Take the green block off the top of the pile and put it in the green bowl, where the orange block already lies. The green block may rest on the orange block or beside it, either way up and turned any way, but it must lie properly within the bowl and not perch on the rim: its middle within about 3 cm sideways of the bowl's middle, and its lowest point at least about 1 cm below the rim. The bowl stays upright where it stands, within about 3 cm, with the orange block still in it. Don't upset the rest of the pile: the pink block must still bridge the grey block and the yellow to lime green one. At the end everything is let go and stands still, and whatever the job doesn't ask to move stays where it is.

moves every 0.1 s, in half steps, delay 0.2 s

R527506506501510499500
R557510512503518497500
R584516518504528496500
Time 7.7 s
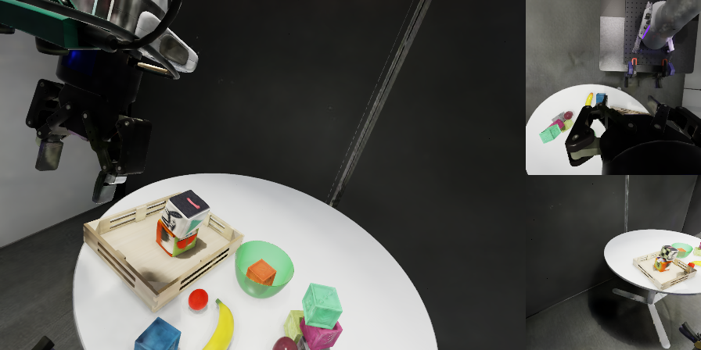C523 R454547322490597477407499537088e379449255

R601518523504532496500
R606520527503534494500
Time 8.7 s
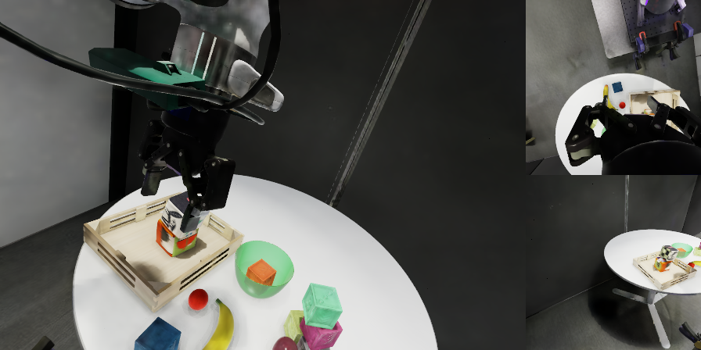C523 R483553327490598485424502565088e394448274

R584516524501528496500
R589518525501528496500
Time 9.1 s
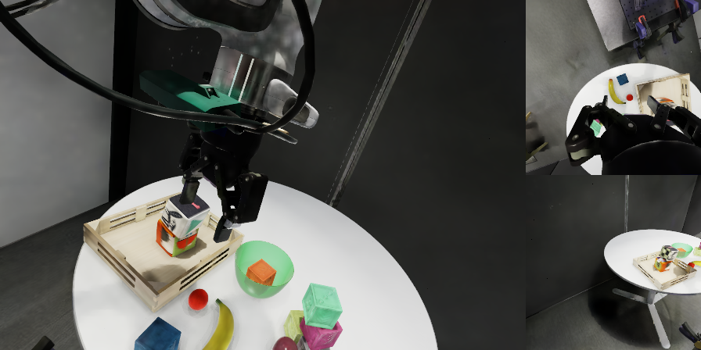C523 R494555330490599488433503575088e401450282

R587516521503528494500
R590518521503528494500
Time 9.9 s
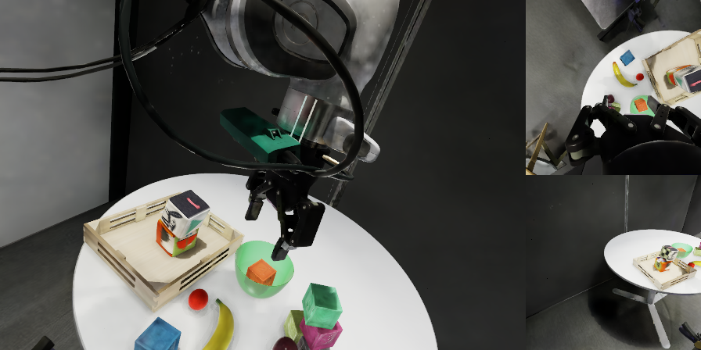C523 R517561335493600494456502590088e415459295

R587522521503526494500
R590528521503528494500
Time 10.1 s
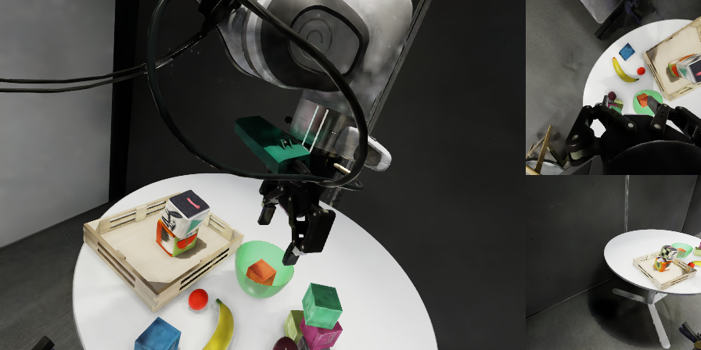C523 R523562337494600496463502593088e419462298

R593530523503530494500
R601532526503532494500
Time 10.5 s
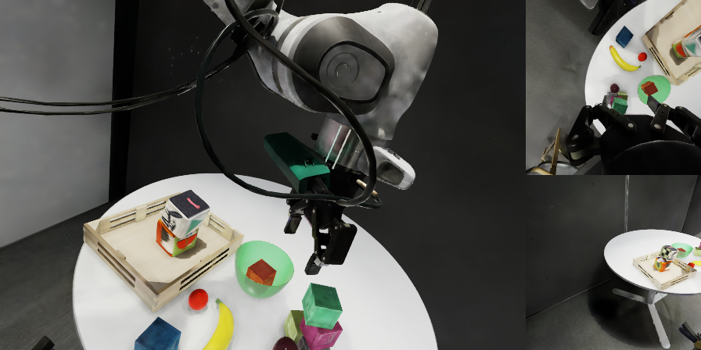C523 R535566339497600498475501597088e427469303

R579540521501522499500
R576540521501522499500
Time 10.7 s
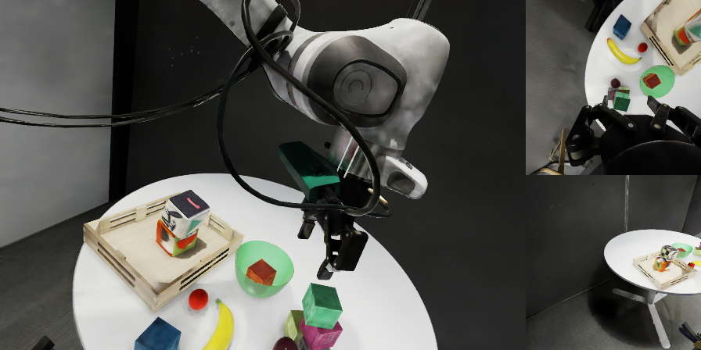C523 R541568340498600499481501598088e431473305

R569538520501518499500
R552530518501514501500
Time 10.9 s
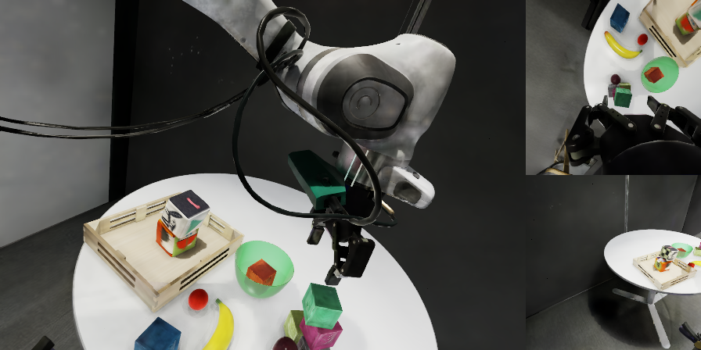C523 R546571341500600499486501599088e434478306

R537528516501510501500
R525526515502506504500
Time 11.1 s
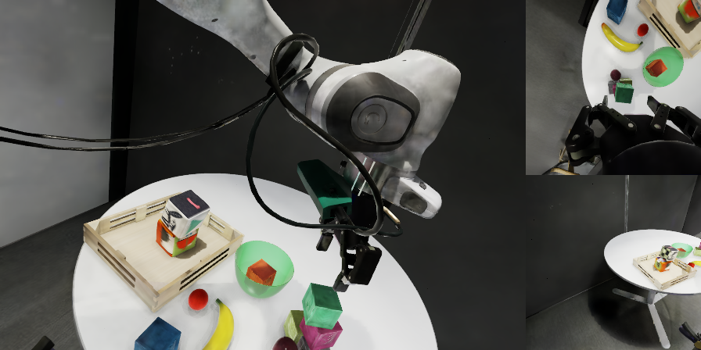C523 R551574342501600499489501599088e437482307

R517524511502504504500
R513520509
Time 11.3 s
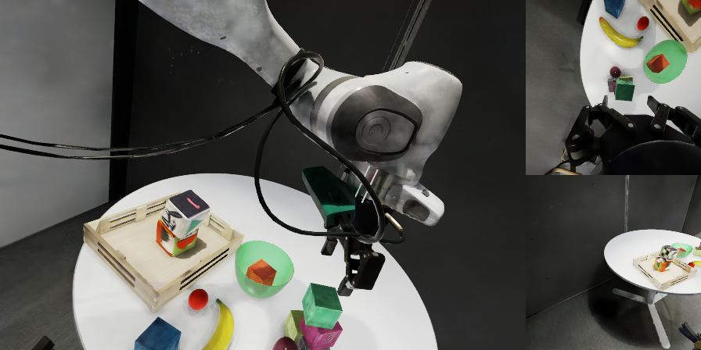C523 R553576342501600499490501600088e439485308

R510518510
R509518508
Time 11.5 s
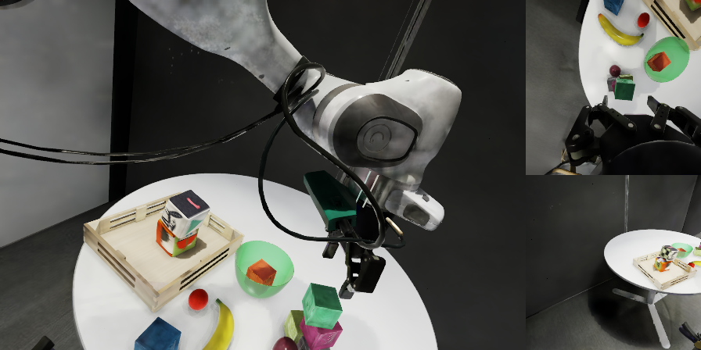C523 R554578343501600499490501600088e440487308

R509518508502504504500
R506518508502504504500
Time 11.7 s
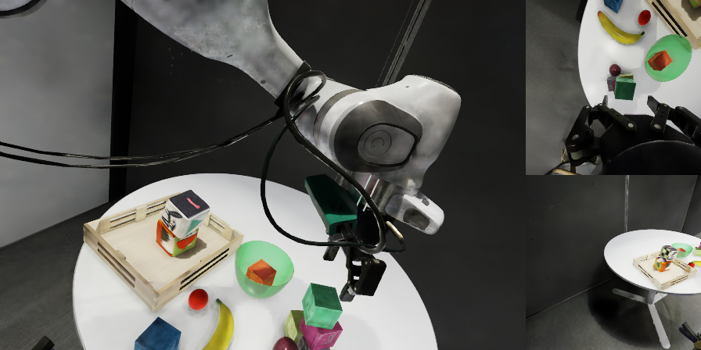C523 R555579343501600499490501600088e441488308

R505512507502504504500
R502508507
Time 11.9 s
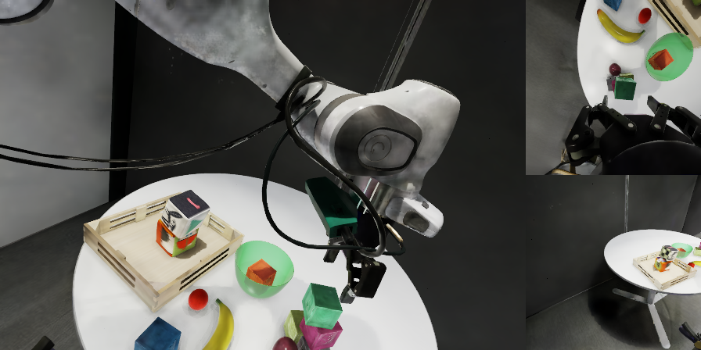C523 R555580343501600499491501600088e442489308

R500502506
R499500507
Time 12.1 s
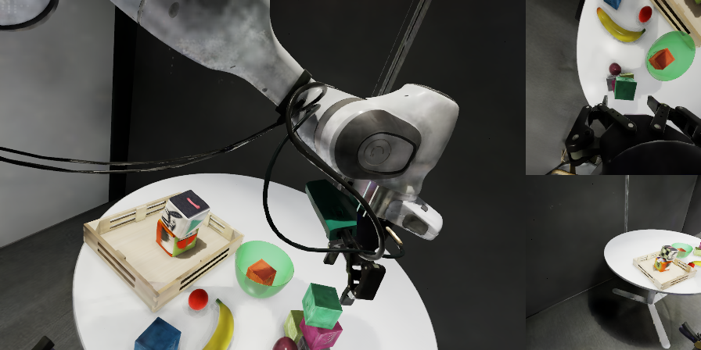C523 R556581343501600499491501600088e442490309

R497500506502504504500
R497502506502504504500
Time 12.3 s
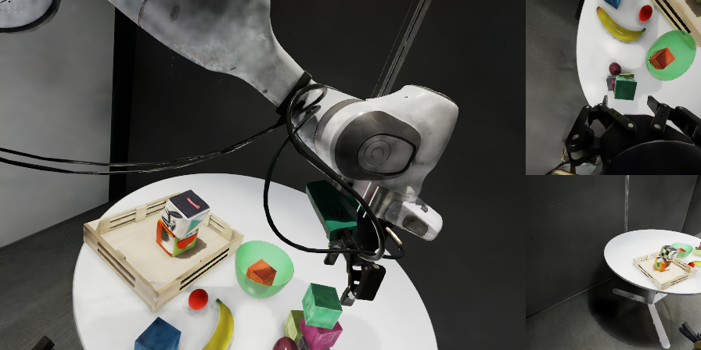C523 R556581343501600499491501600088e442490309

R499502504
hold
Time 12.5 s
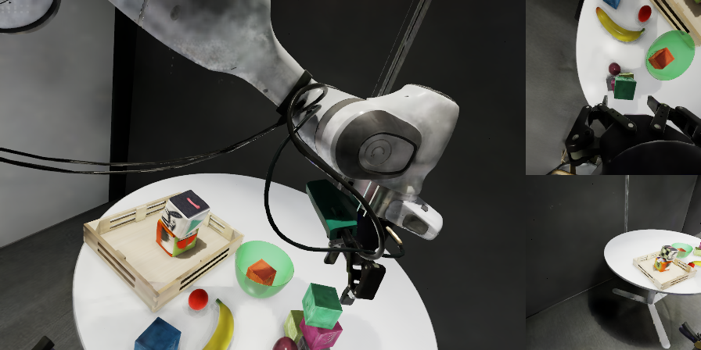C523 R556581344501600499492501600088e443490308

hold
hold
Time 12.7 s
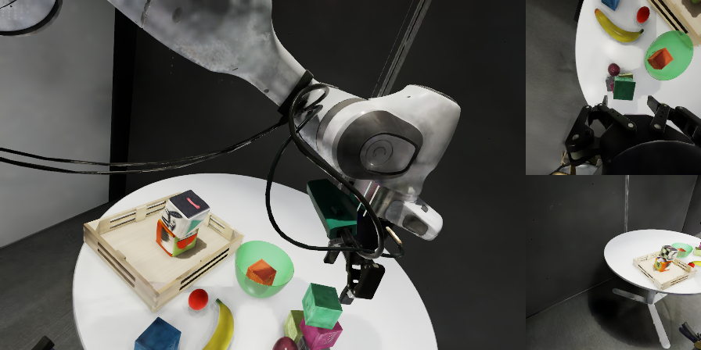C523 R556581344500600500492500600088e443491308

hold
hold
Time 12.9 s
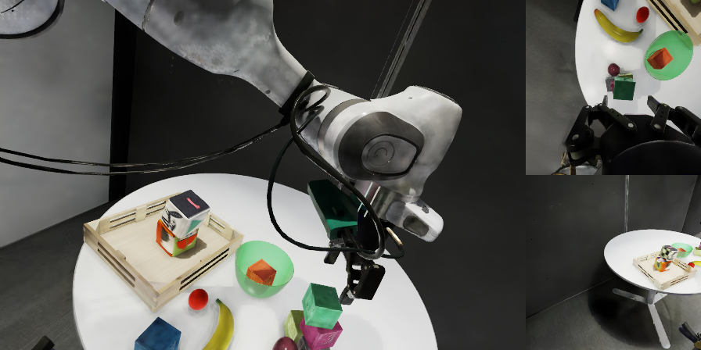C523 R556581344499600500493500600088e443491308

hold
hold
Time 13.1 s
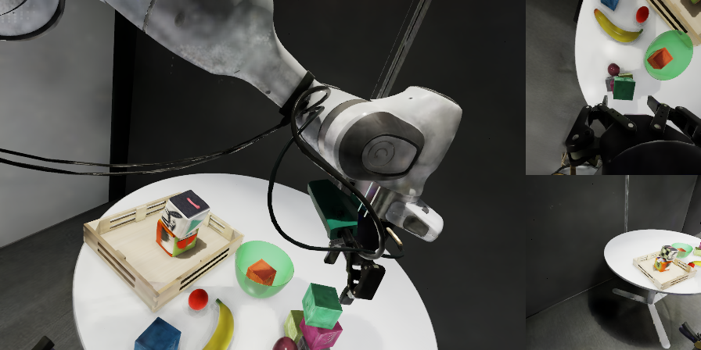C523 R556582344499600500493500600088e443492308

R493516499
R489532500500504500500
R489552500500506500500
R490562499500508500500
R496554499500506497500
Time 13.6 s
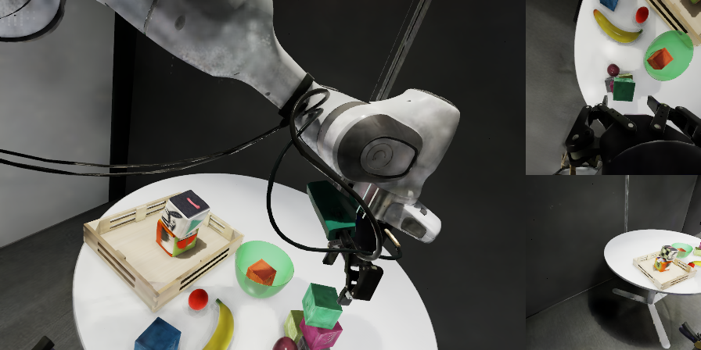C523 R555584344498600500494500600088e444492309

R499548499501504496500
R501540499
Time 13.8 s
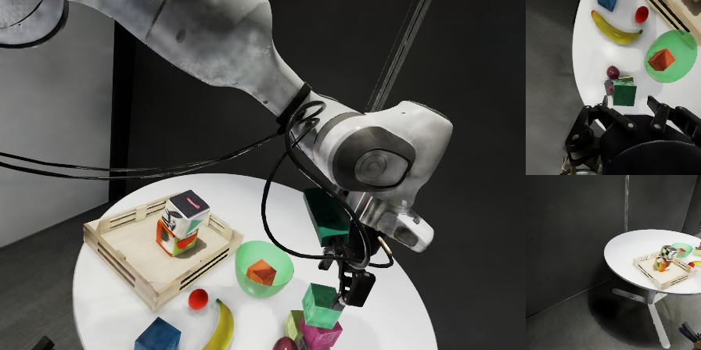C523 R554589344497600499496501600088e444494309

R501534499
R501530499
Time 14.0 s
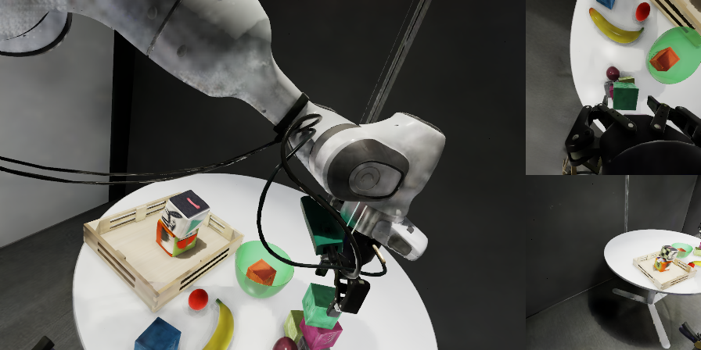C523 R554592344497600499496501600088e445495310

R501524499
R501522499
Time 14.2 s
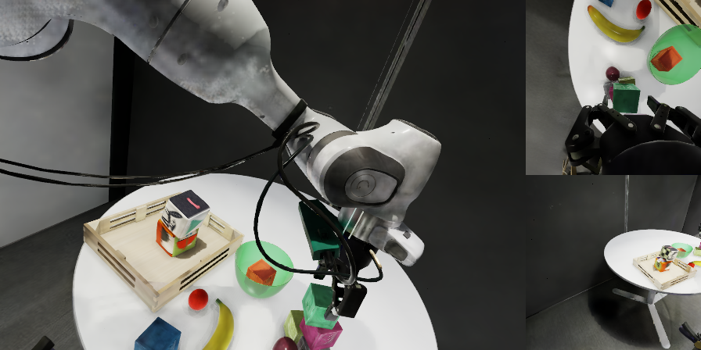C523 R554594344497600499496501600088e445496310

R500522497
R501524496
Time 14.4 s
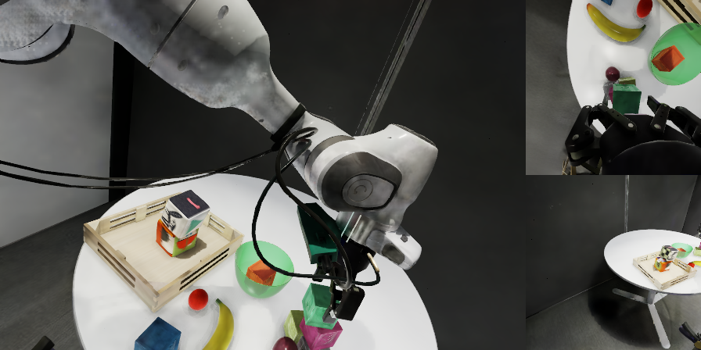C523 R554595345497600499496501600088e445497310

R501522496
R503516497501500496460
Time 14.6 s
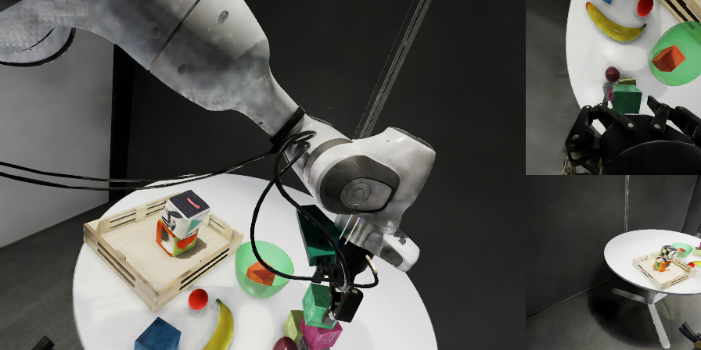C523 R554597345497600499496501600088e445497310

R503510497501500496460
R503506497503500494460
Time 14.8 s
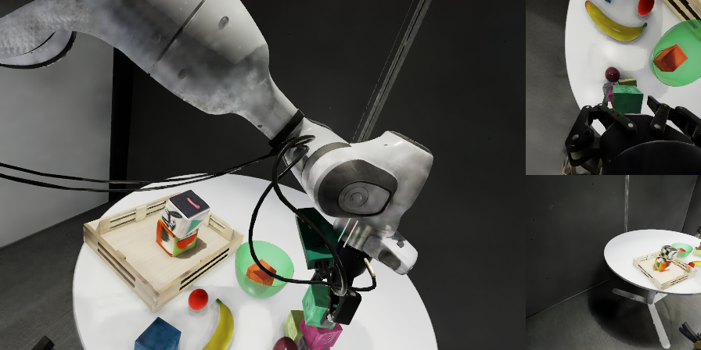C523 R554598344497600499497501600086e445497310

R504504498503500494460
R501504499503500494460
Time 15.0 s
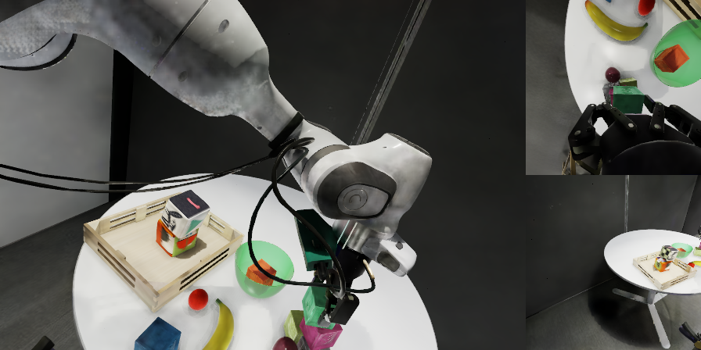C523 R554598344497600499497501600067e446498310

R497502497501500496460
R496502499501500499460
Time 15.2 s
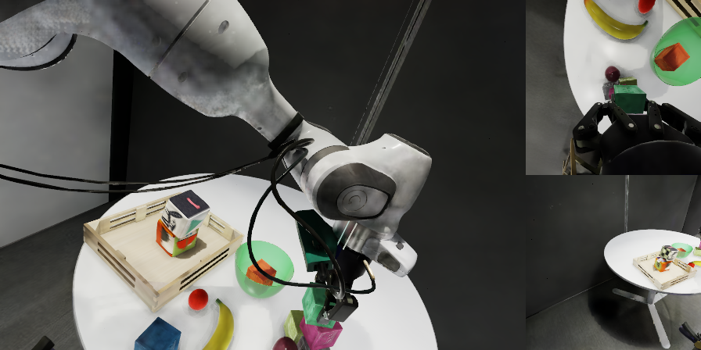C523 R555599344498600500497500600050e445498310

R493502499500498500460
R493500499500498500460
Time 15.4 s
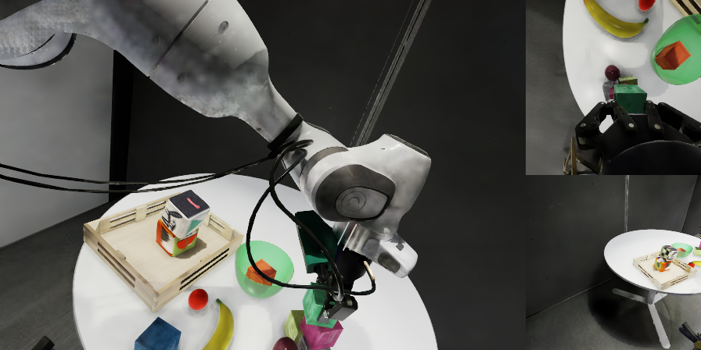C523 R555599344499600500497500600048e445497310

R496500499500498500460
R496500499
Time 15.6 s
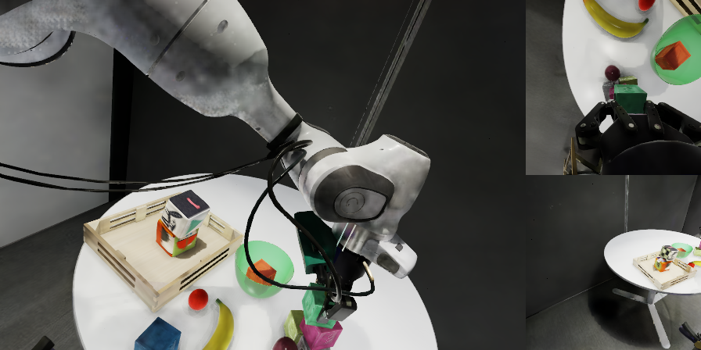C523 R555599344499600500497500600048e445497310

hold
hold
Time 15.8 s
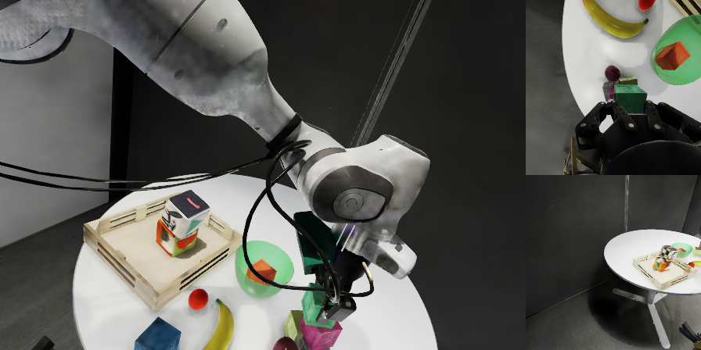C523 R555599344500600501498499600048e445496310

hold
hold
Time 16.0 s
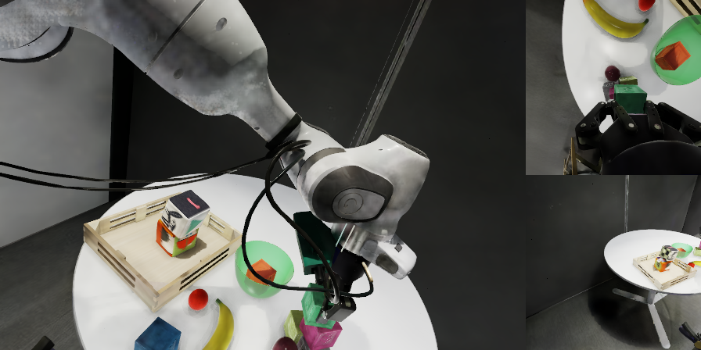C523 R555599344500600501497499600048e445496310

hold
hold
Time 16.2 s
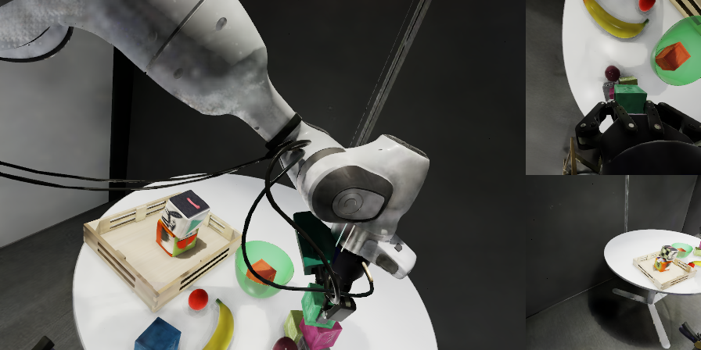C523 R554599344500600501497499600048e445496310

hold
R495480506
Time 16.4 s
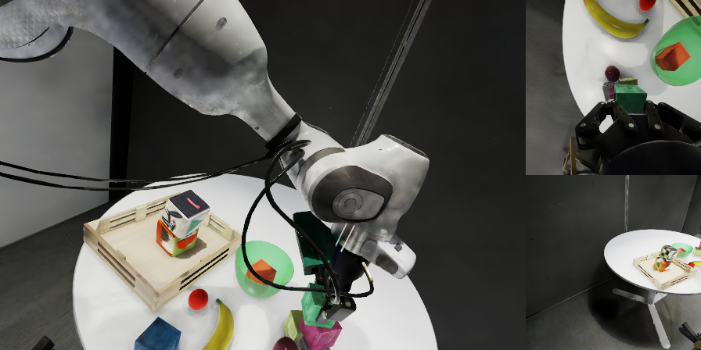C523 R554599344500600501496499600048e445496310

R489462512
R474450534
R459442550
R453440554
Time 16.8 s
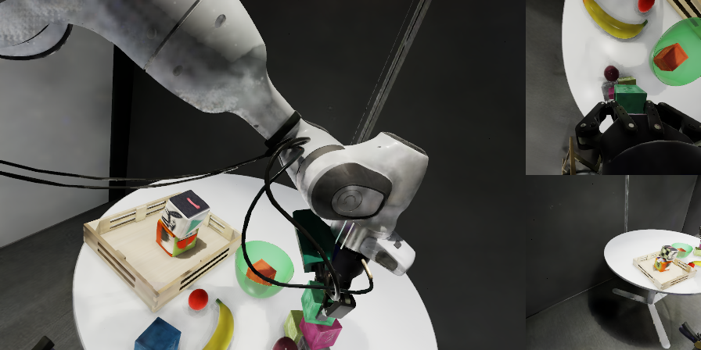C523 R554597346500600501495499600048e444495311

R447450557496506502490
R444460555496506502490
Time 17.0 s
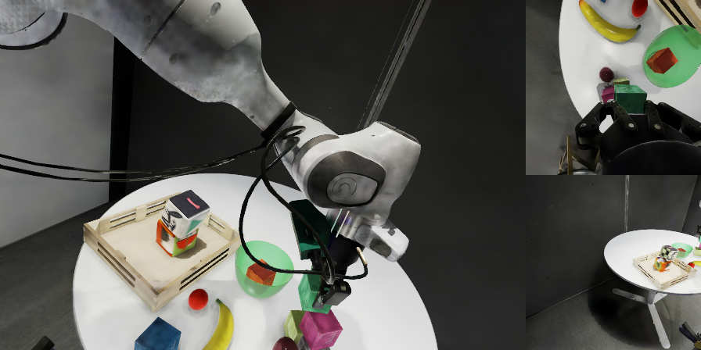C523 R550594352500600502494498600048e442493312

R447470552494506503490
R447482552494506500490
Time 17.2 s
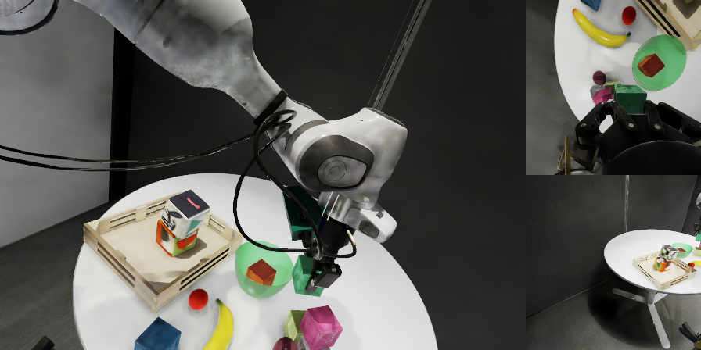C523 R546591358500600502494498600048e439491314

R450490554494508500490
R454494553494508500490
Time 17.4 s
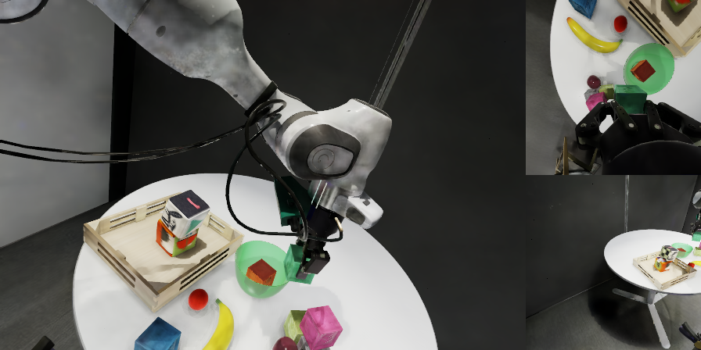C523 R542591364499600502493498600048e437489316

R461502551496508499490
R468508547497506497490
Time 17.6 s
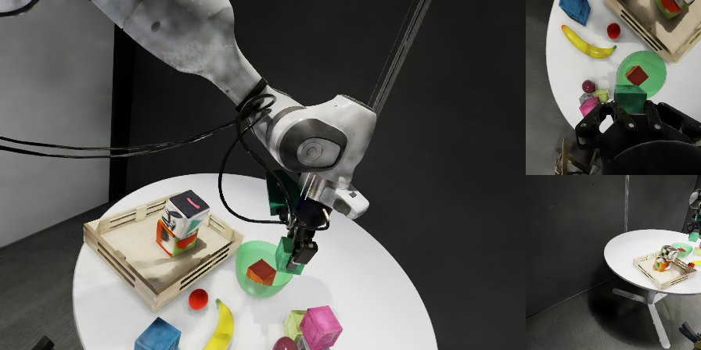C523 R537592369498600501494498600048e435489318

R477512539498506496490
R486512533498506496490
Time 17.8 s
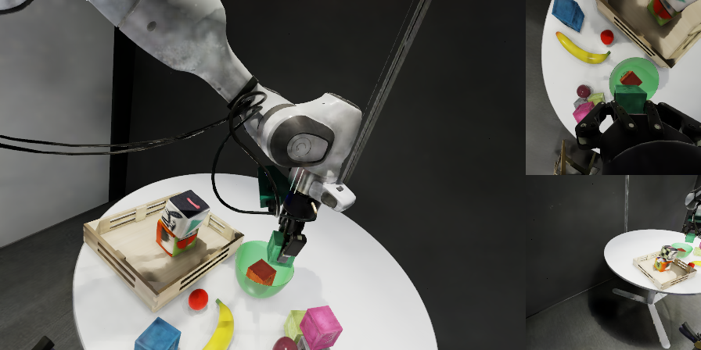C523 R533593373497600501494499600048e433489320

R497506521498508496490
R505508515497508494490
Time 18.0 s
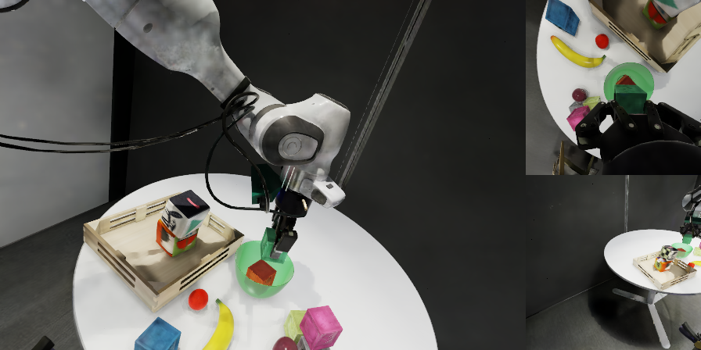C523 R529595376497600501493499600048e432489321

R513510509497508494490
R514514508497506494490
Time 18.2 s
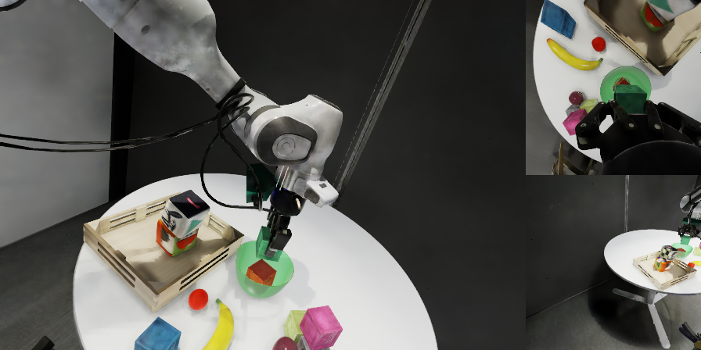C523 R528596378497600501494499600048e431489321

R517516508497506494490
R517516508498506493490
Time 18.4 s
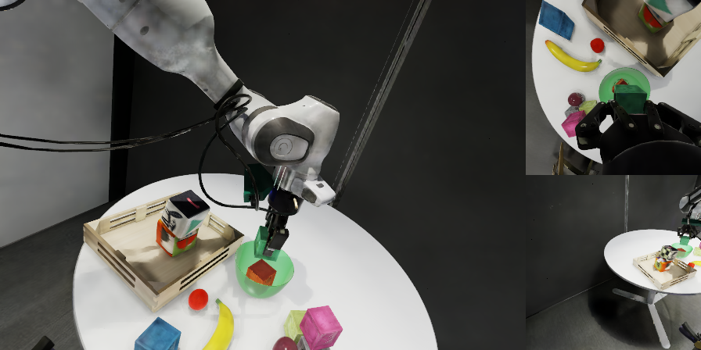C523 R527597378497600501494499600048e431489322

R519516509498506493490
R519514509500506494490
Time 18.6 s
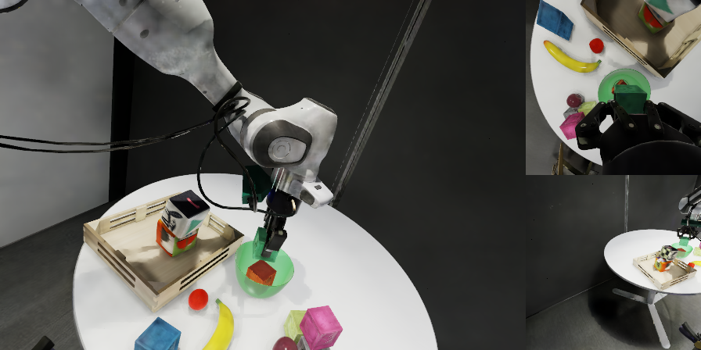C523 R527598379497600501494499600048e431489322

R519510509498506496490
R521504506498506496490
